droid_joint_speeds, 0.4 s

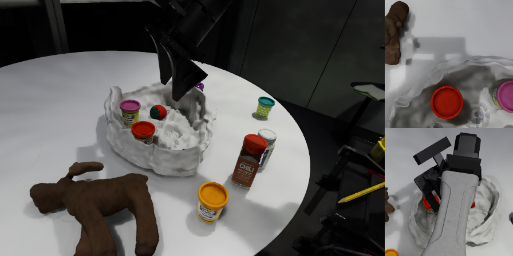R joints 11 128 118 -55 -27 -44, 487 149 150, 27 52 -81, 88 -48 -1, 74. Camera 213 468 348, 45 -69 -57, -78 -62 13

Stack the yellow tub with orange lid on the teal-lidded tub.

[0.11, 0.28, 0.12, 0.20, 0.05, 0.11, 0.00]
